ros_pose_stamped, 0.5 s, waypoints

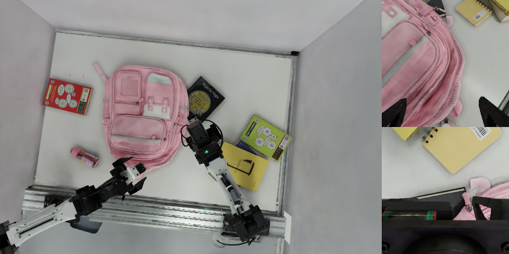R 377 -165 89, 29 5 -95, -56 82 -13, 86. L 209 87 140, 44 -44 -78, -77 -63 -8, 96. Camera 357 -126 1174, 4 1 -100, 10 -99 -1
right_pose: {position: {x: 0.3767, y: -0.1650, z: 0.0892}, orientation: {x: -0.302, y: 0.941, z: -0.020, w: 0.149}}
right_gripper: {position: 0.0860}
left_pose: {position: {x: 0.2087, y: 0.0874, z: 0.1396}, orientation: {x: 0.847, y: -0.418, z: 0.312, w: 0.108}}
left_gripper: {position: 0.0956}

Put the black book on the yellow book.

right_pose: {position: {x: 0.3905, y: -0.1497, z: 0.0564}, orientation: {x: -0.268, y: 0.955, z: 0.034, w: 0.126}}
right_gripper: {position: 0.0861}
left_pose: {position: {x: 0.2087, y: 0.0872, z: 0.1399}, orientation: {x: 0.847, y: -0.418, z: 0.312, w: 0.108}}
